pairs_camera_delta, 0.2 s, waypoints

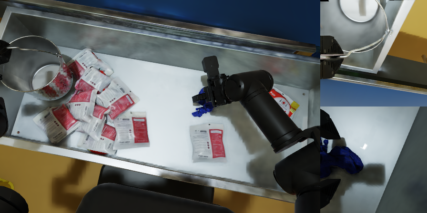R 197 -39 985, -4 8 100, 97 -22 6, 78. L -468 -176 694, -11 -52 85, -10 -85 -53, 8. Camera 991, 0 -24 -97

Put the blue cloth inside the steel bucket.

R: position x=+1 y=+0 z=+12 rotation rx=-0.2 ry=+0.4 rz=+0.3 grip=-1 | L: position x=+0 y=+0 z=+0 grip=-8
